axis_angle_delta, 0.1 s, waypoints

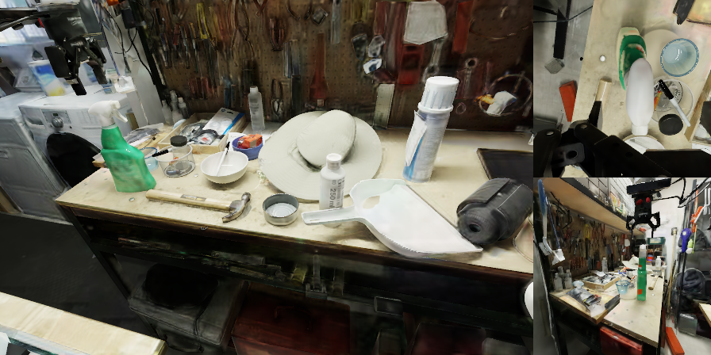R 473 -18 293, 0 0 -100, 97 25 0, 88. Camera -18 -612 441, 78 28 -57, 28 -96 -8

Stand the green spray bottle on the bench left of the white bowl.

position: -0.3 -0.4 -2.9; rotation: 0.40 0.17 0.90 0.5
